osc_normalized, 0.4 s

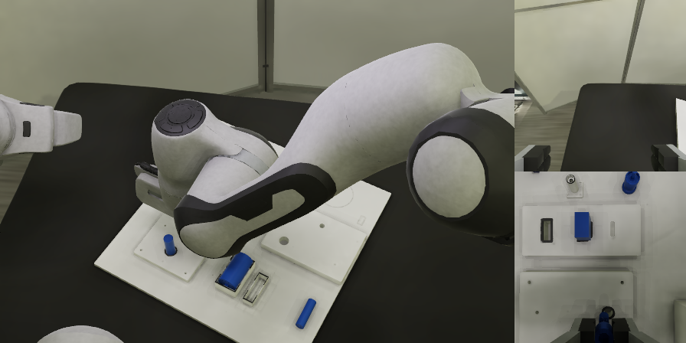R 441 218 51, 2 1 -100, -41 -91 -2, 12. L 518 482 209, 71 0 -71, 0 -100 0, 76. Camera -125 64 955, 61 5 -79, 9 -100 0

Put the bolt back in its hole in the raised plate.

[0.062, -0.254, 0.110, -0.001, 0.004, 0.000, 1.00, 0.000, 0.000, 0.000, 0.000, 0.000, 0.000, -1.00]
